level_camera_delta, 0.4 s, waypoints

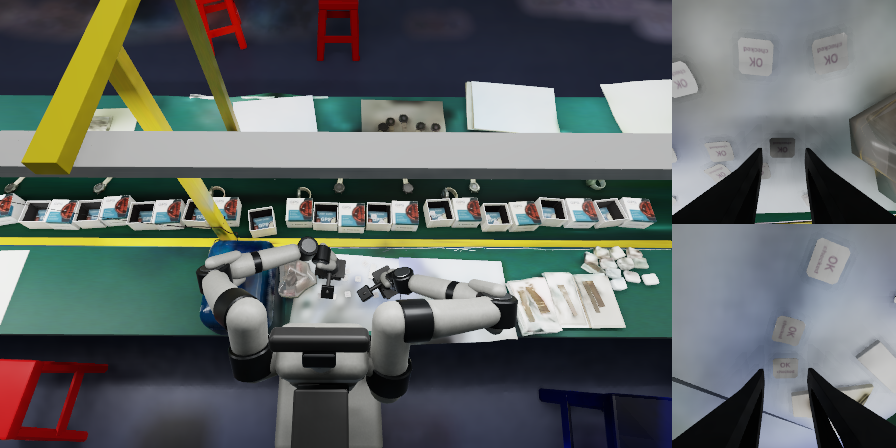R 173 1262 383, -1 100 -1, -48 0 88, 33. L -19 1264 435, -1 100 0, -99 -1 11, 33. Camera 1290, 0 89 46, 100 0 0

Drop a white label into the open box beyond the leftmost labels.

R501513500500500499499 L501512499500501500501
